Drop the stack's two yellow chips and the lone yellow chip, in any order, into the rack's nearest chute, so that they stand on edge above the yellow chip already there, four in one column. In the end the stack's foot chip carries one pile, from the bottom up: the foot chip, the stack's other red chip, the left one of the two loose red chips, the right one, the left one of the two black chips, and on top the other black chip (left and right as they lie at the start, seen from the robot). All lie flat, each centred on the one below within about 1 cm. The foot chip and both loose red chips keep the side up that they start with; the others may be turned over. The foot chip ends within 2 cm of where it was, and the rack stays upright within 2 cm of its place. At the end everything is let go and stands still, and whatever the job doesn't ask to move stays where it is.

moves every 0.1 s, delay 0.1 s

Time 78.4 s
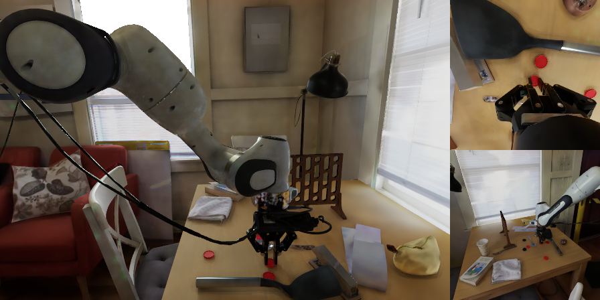C513 R530615389500600501400500496022e442488335

R498503499
R498503499
R498495498499501501478
R498486498499501500478
R496473493499501500481
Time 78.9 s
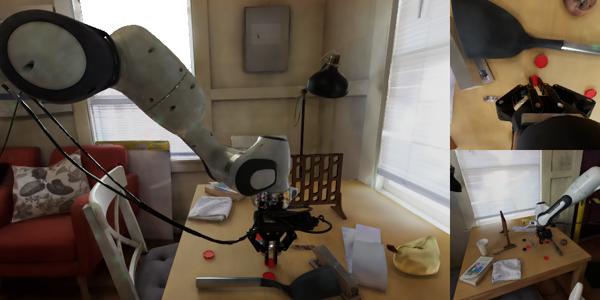C513 R530614389500600500400500496009e442487335

R495459488499501501491
R491456476
R487457464
R482474460
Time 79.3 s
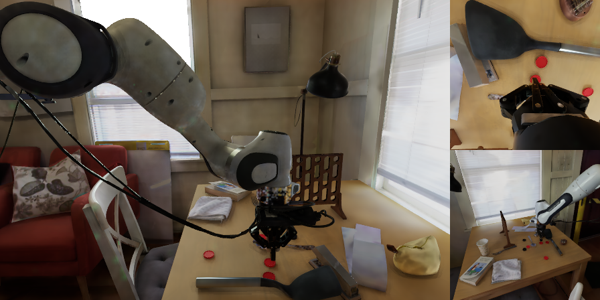C513 R531609386501600500400501497000e441485334

R479490460
R480502470
R483508480
R487505489
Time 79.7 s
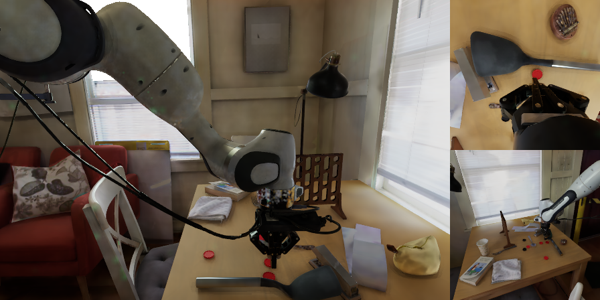C513 R528611377498600498400498498000e441482331

R491503494502498499500
R495498496502498498500
R497494497502498498500
R497492497502499498500
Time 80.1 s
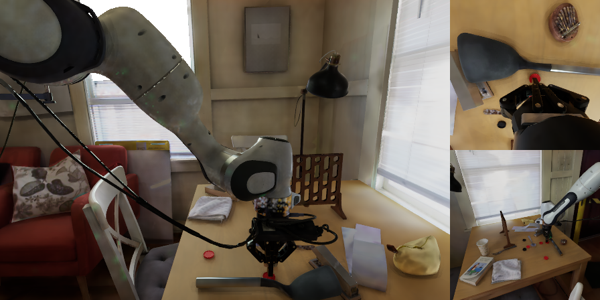C513 R527614376499600498400498498000e441482331

R497491497
R497490497
R497490496
R496490496
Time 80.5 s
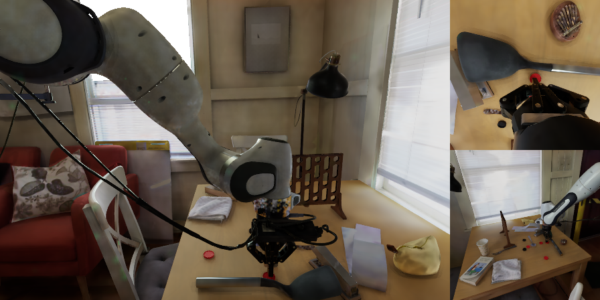C513 R527614377500600499400500498000e441481331

R495490496
R495491497
R496493499
R497497501
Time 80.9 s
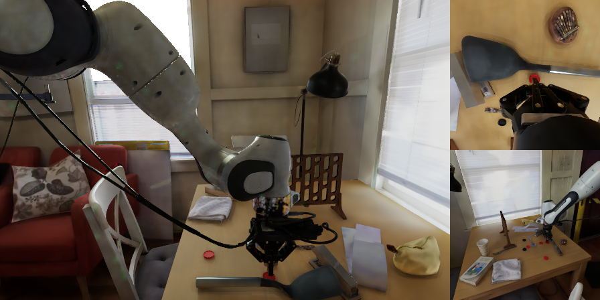C513 R527611375500600499400500497000e440480330

R499500502
R500502502
R501503503
R501503503
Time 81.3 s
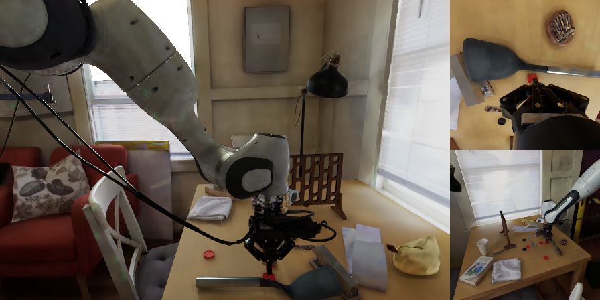C513 R526611375500600499400500497000e439478330

R502502503
R502502502
R502503501
R502503501
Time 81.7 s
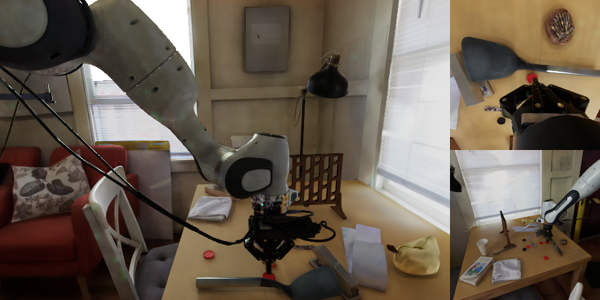C513 R526611375500600500400500497000e439478330

R502503501
R502502501
R502502501
R502501501
R502501501
R502500501
